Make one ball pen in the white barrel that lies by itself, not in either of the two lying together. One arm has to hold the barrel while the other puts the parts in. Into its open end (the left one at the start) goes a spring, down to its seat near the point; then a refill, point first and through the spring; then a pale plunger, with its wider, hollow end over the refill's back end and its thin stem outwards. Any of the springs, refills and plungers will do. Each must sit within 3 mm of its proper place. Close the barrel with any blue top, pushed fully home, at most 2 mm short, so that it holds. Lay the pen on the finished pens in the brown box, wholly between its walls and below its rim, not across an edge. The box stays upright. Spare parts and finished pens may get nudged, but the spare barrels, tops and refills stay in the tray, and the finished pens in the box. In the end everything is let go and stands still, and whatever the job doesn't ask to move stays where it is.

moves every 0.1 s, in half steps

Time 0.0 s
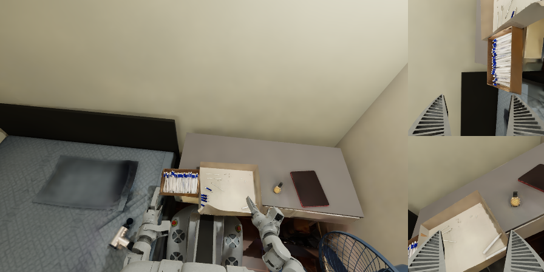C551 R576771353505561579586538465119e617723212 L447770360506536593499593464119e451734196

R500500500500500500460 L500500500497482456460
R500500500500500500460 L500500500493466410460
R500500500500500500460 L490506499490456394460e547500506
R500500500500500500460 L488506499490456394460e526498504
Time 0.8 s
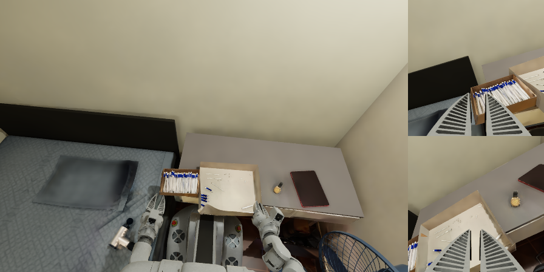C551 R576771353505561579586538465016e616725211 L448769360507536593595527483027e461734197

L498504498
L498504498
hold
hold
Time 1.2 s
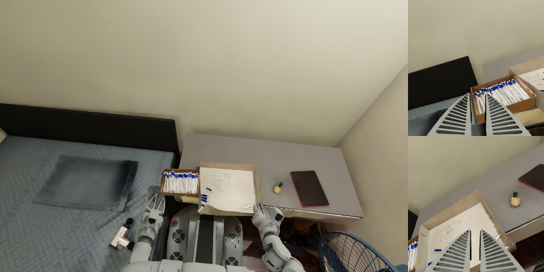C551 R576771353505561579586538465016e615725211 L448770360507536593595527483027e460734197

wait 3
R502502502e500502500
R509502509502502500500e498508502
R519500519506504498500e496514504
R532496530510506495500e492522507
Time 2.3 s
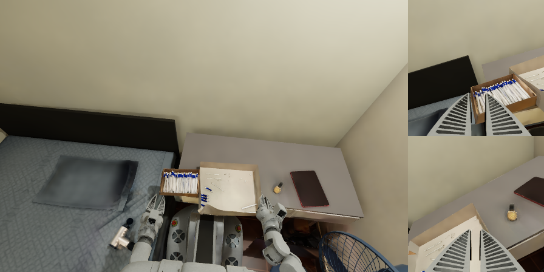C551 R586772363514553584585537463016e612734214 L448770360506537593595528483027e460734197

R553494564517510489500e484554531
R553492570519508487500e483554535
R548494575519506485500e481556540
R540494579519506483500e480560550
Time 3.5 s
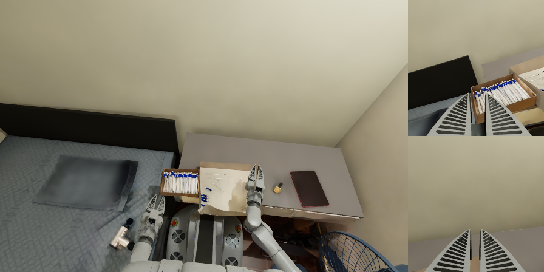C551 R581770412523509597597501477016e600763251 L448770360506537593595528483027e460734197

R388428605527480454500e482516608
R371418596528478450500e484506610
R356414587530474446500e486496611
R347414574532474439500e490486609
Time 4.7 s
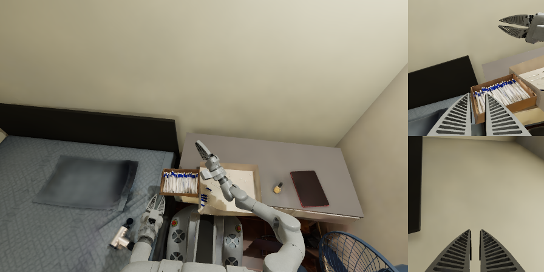C551 R493747435440468573526406480016e596747307 L448770360506537593595528483027e460734197

R443514510543482427500e507426566
R469524520541486427500e507424560
R494526529541488429500e508424554
R517526535539490433500e507424546
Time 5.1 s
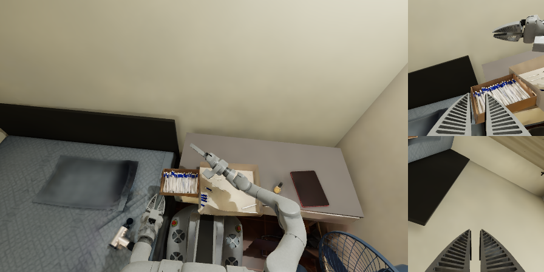C551 R486755436420486558482413455016e597733318 L448770360506537593595528483027e460734197

R537524543535492437500e507428538
R550516546534494441500e506430532
R560514548530496446500e508436525
R564508547528498450500e506442520
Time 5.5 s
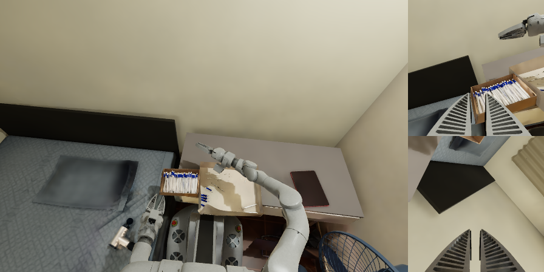C551 R496762443416508553454438437016e599720324 L448770360506537593595528483027e460734197

R566500547525498456500e505448516
R559496542519500464500e503456514
R551494534514500471500e503464510
R540496525510500479500e500474506
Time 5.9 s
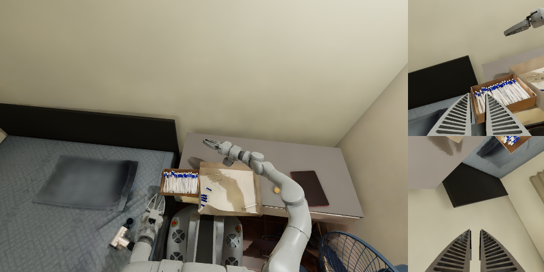C551 R506762450419520555442458430016e600712326 L448770360506537593595528483027e460734197

R527498518507500487500e500486504
R511500507504500494500e498494502
hold
R502504500
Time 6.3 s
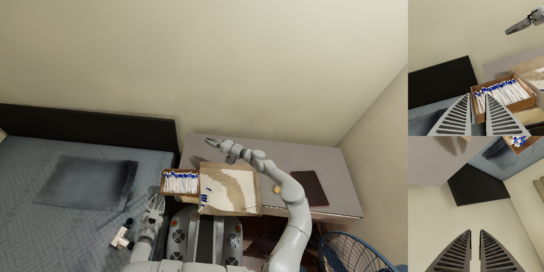C551 R508761451419522555441461429016e600711326 L448770360506537593595528483027e460734197

R504504502
R504504502
R504504502
R502504502
hold
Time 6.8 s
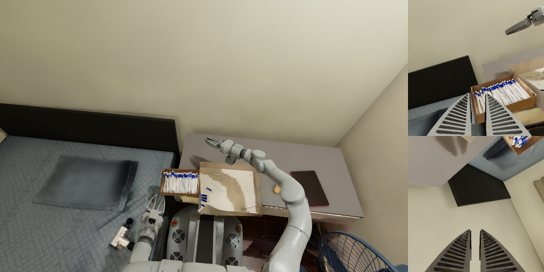C551 R508761451420522555441462429016e600711326 L448770360506537593595528483027e460734197

R498506494500498498500e500498500
R484518473499490492500e500494502
R464532447499482486500e502486502
R449548416496472478500e502478504
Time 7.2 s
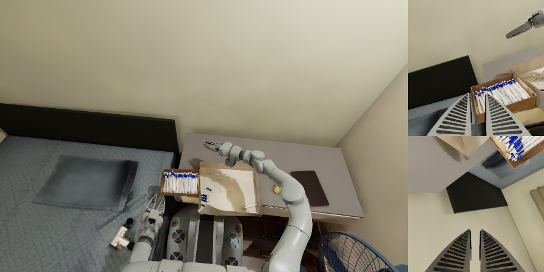C551 R505767444417529548444467424016e600709326 L448770360506537593595528483027e460734197

R450564392496464470500e502470504
R460576373495460464500e504464504
R477588357495456460500e504458504
R502594347497452456500e504454504
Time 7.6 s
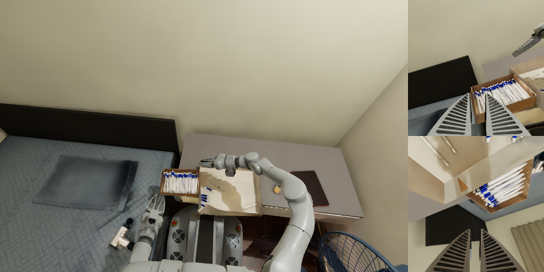C551 R499786417419553523461478411016e601702327 L448770360506537593595528483027e460734197

R532598345496450450500e504450502
R561594349498450448500e504448500
R592588359498452448500e506446498
R615576373500454448500e506446496
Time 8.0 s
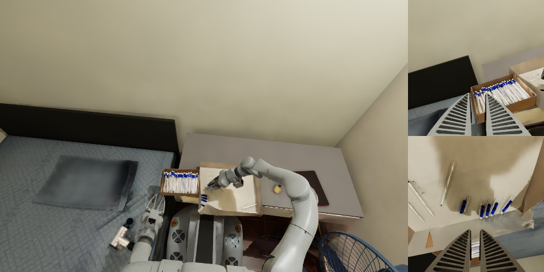C551 R515807387441581497487487402016e603692326 L448770360506537593595528483027e460734197

R632562394502454448500e506446494
R642546413502458448500e504448494
R643530433504462452500e503450492
R639516449505464456500e505454490
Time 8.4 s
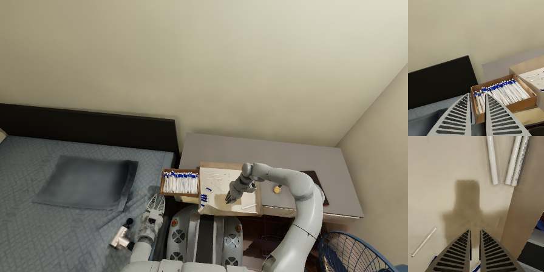C551 R545818370476596487513490401016e604683325 L448770360506537593595528483027e460734197

R628504466505468462500e503458490
R611496478506474467500e503464490
R589490487504480474500e503470492
R564490493503486482500e502478494
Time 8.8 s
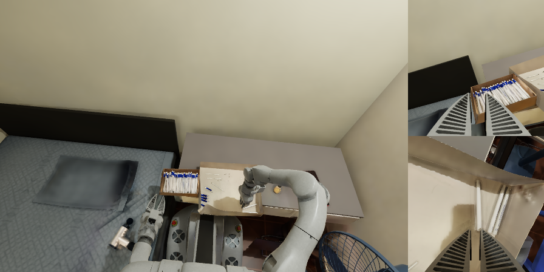C551 R566818366499599488528489405016e604677323 L448770360506537593595528483027e460734197

R538492495503492488500e500486496
R516494497502498494500e500492498
R504498500
hold
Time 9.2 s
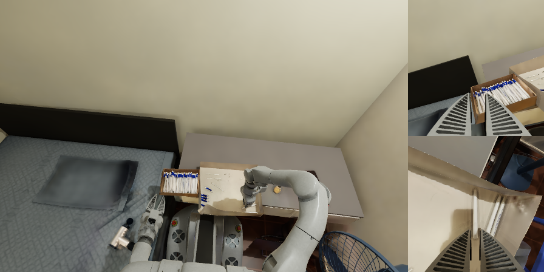C551 R569817365503599489530489405016e605675323 L448770360506537593595528483027e460734197

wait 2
R502502500
R500504500
R500506498
R498508496
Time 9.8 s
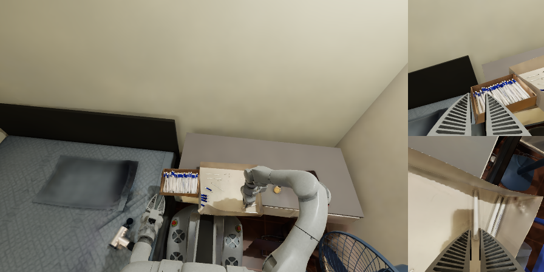C551 R569818366504599490530489405016e604675323 L448770360506537593595528483027e460734197

R498510496
R498510494
R500508496
R500508496
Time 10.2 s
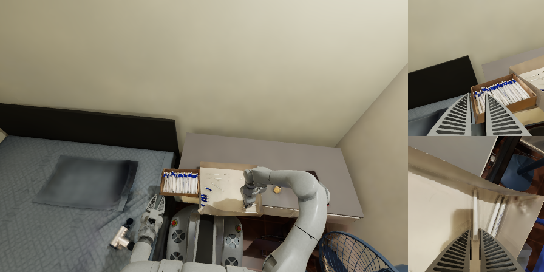C551 R569819365504599490530489405016e604676323 L448770360506537593595528483027e460734197

R498510496
R500510498
R500508498
R500508498
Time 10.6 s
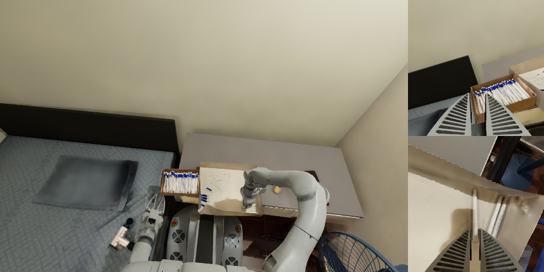C551 R569820365504599490530489405016e604677323 L448770360506537593595528483027e460734197

R500508498
R500508498
R498508498
R498508498
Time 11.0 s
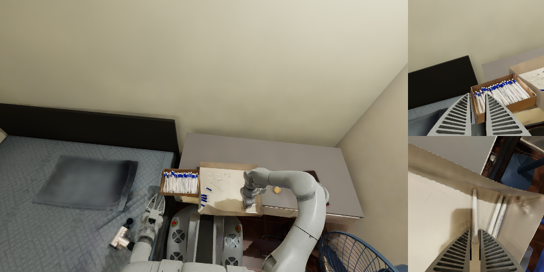C551 R569821365504599489529489405016e604677324 L448770360506537593595528483027e460734197

R500508500
R500508500
R498508500
R498508500
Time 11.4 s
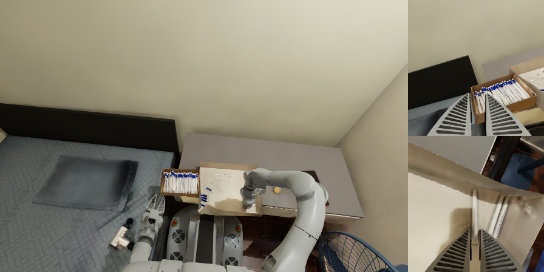C551 R570822365504599489529489405016e604678324 L448770360506537593595528483027e460734197

R498508500
R498508500
R496508500
R496508500
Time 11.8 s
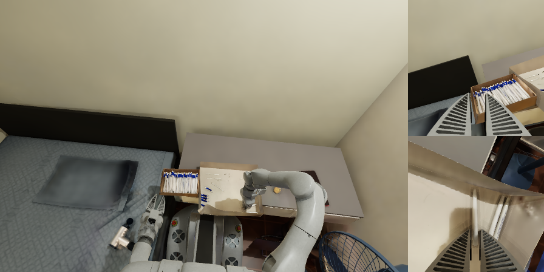C551 R570824365504599489529489405016e604679324 L448770360506537593595528483027e460734197

R498508500
R498508500
R496508500
R496508498
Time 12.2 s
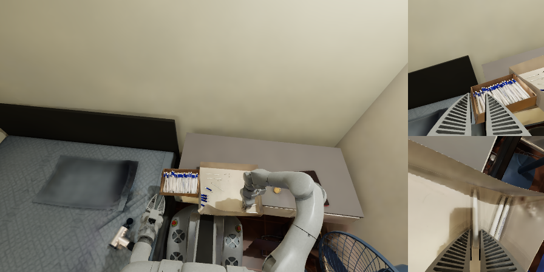C551 R570825365504599489529489405015e604680325 L448770360506537593595528483027e460734197

R500500500
hold
R500498500
R500498498
hold
R498500498
R500502500
R500502498
R498502498
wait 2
R500502498500500500491
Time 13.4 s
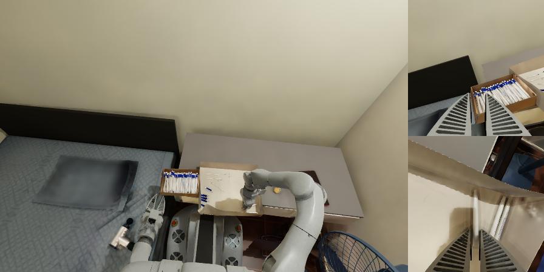C551 R570824365504599490529489405012e604680324 L448770360506537593595528483027e460734197

R500502498500500500491
hold
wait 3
R492488507500502502500
R487474513500504506500
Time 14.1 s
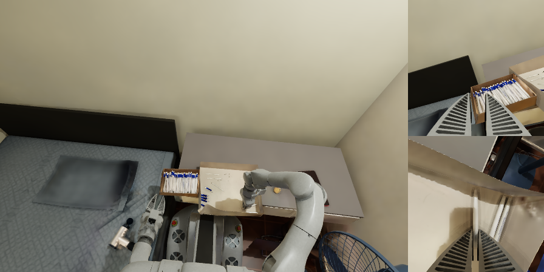C551 R569824365503599489529489405008e604679324 L448770360506537593595528483027e460734197

R463450535503512516500
R442430559506520526500
R431424569504522530500
R429424570504520530500
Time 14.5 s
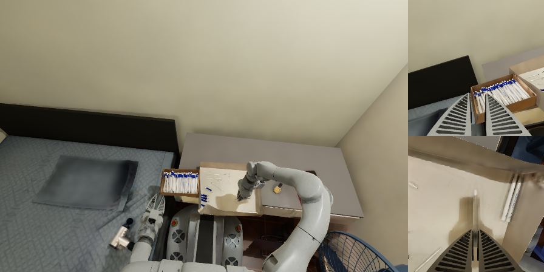C551 R557812375485599492519495402008e607678321 L448770360506537593595528483027e460734197

R427426568504520530500
R425428564502520532500
R422430562500520532500
R422436556498520530500
